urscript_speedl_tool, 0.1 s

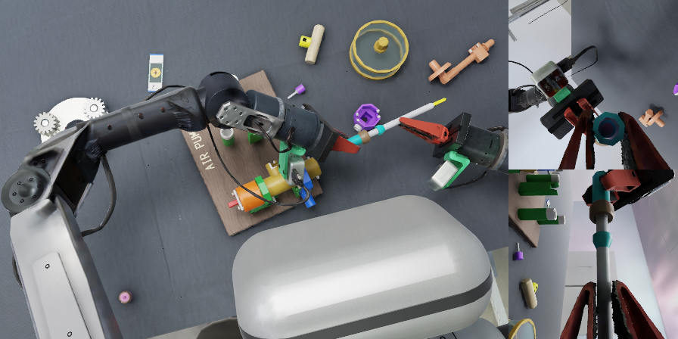R 250 876 235, -95 -1 31, 2 -100 1, 9. L 155 873 199, 85 51 -15, -32 71 63, 16. Camera 1037, 0 98 17, 100 0 0

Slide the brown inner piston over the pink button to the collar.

speedl(in_tool([0.000, 0.000, 0.000, 0.00, 0.00, 0.00]), a=5) # right
rq_move(255) # right
speedl(in_tool([-0.007, -0.001, 0.012, 0.00, 0.00, 0.00]), a=5) # left
rq_move(255) # left
